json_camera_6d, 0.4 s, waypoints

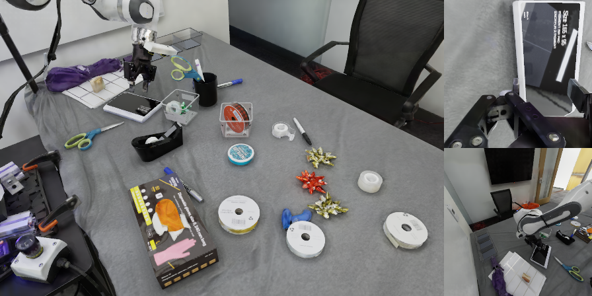R -315 -219 1108, -18 95 27, -52 15 -84, 62. Camera 615, -6 -74 -67
{"arm": {"position": [-0.315, -0.219, 1.108], "rotation": [0.835, 0.290, -0.468, -0.522, 0.145, -0.841], "gripper": 0.062}}

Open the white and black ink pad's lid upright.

{"arm": {"position": [-0.309, -0.221, 1.112], "rotation": [0.878, 0.281, -0.388, -0.441, 0.159, -0.883], "gripper": 0.062}}
